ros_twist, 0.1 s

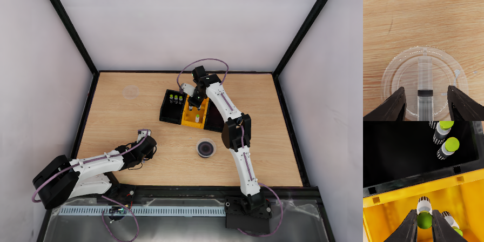R 468 -8 98, 14 34 -93, 95 -32 2, 15. L 227 190 43, 63 -1 -78, -2 -100 0, 39. Camera -133 -22 968, 49 5 -87, 11 -99 0

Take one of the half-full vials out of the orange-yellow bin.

right_twist: {linear: {x: 0.008, y: -0.001, z: 0.102}, angular: {x: 0.08, y: -0.10, z: -0.66}}
right_gripper: {position: 0.000}
left_twist: {linear: {x: 0.004, y: -0.019, z: 0.079}, angular: {x: 0.00, y: -0.02, z: -0.09}}
left_gripper: {position: 0.040}
